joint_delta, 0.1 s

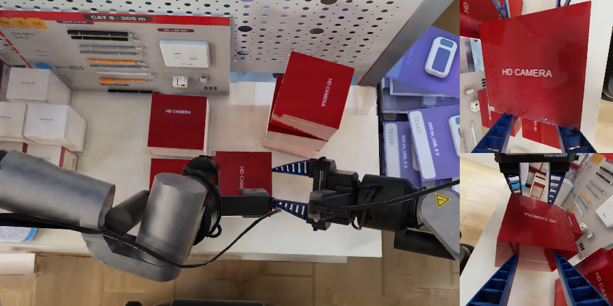R joints -13 -65 32 -108 56 -42 -19, 310 -89 138, 15 89 -43, 94 1 34, 51. L joints -79 46 -77 -132 -127 -81 -106, 307 32 147, 33 -17 -93, -94 -1 -34, 51. Camera 198 -8 994, 19 1 -98, 4 -100 0

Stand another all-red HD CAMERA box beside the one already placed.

R503517502515497493485499 L475488464512492532485499
